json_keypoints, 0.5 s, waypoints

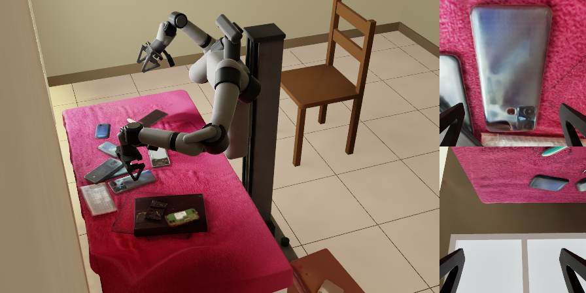R 299 -381 224, 71 0 -71, 0 100 1, 89. L 464 109 56, 1 1 -100, -16 99 1, 89. Base. Camera 678 1724 1330, -27 -76 -59, -94 33 0
{"right": {"points": [214.4, -381.9, 308.5, 299.4, -435.8, 223.4, 299.6, -327.0, 224.3]}, "left": {"points": [462.2, 108.0, 176.4, 455.3, 162.9, 56.8, 472.5, 55.1, 56.1]}, "base": [0.0, 0.0, 0.000]}

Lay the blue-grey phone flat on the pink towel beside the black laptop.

{"right": {"points": [214.6, -381.9, 308.6, 299.4, -435.8, 223.4, 299.8, -326.9, 224.5]}, "left": {"points": [459.1, 107.0, 163.2, 451.3, 161.8, 43.6, 467.4, 54.0, 42.8]}, "base": [-0.1, 0.0, 0.000]}
